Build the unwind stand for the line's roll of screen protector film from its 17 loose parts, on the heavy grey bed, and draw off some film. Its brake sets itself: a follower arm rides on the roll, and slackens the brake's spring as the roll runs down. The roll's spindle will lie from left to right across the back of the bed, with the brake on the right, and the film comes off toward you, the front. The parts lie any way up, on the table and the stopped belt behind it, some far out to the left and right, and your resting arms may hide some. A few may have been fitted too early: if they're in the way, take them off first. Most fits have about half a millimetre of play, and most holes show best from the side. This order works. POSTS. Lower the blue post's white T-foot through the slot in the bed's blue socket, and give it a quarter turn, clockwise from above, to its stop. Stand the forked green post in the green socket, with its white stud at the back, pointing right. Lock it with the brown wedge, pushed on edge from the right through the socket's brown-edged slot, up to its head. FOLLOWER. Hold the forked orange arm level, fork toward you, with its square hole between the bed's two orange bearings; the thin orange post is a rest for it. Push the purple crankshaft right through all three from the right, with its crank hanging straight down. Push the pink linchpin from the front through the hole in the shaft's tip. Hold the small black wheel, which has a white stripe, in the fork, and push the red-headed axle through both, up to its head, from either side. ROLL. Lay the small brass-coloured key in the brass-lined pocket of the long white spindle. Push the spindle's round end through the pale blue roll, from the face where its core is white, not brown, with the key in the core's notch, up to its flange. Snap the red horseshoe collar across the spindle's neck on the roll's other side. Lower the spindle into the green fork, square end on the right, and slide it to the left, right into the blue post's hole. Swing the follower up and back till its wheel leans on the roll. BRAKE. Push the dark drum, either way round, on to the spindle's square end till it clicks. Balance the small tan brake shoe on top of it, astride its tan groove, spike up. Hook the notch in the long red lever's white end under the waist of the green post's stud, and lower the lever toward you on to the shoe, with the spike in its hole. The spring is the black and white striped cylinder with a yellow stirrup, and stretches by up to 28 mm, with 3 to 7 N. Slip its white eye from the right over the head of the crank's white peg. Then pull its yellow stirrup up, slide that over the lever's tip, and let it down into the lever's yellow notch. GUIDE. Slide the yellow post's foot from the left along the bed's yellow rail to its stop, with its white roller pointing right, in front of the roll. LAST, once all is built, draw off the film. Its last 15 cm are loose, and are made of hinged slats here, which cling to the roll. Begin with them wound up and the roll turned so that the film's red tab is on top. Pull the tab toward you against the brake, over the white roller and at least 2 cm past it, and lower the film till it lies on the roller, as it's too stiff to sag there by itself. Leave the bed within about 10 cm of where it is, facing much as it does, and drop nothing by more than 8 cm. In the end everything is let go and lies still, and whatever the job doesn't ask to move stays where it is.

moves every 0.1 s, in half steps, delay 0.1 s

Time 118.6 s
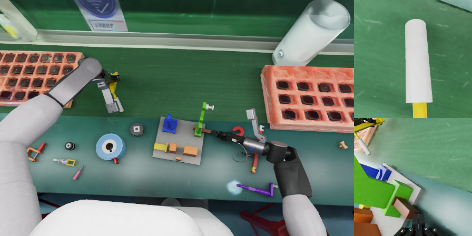C571 R539704309419544539556575534000e592645209 L422701370495592540404506474020e397613275

L472506504495506512490e510498507
L490502501e506500506
hold
hold
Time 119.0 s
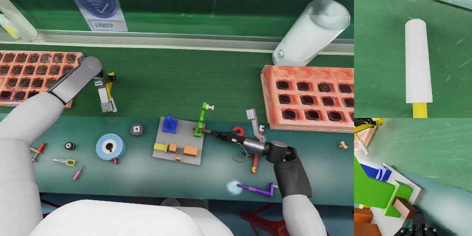C571 R539704309419544539556575534000e592645209 L417702371490592537403499477020e398613276

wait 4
L500504500
L500508500
L500510500
L500512500
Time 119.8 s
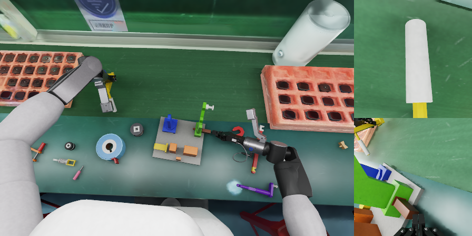C571 R539704309419544539556575534000e592645209 L417703371490592538403498478020e399613276

L500510500
L500510498
L500510498
L500512500
